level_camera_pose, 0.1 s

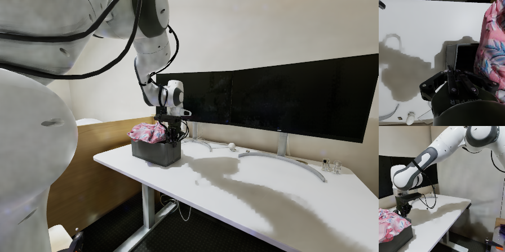R -84 266 790, -4 100 1, -86 -4 52, 6. Camera 374, 0 19 98, 100 -2 0
R479567447496600501414496552006

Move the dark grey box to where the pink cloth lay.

R480567449500600499414500551000
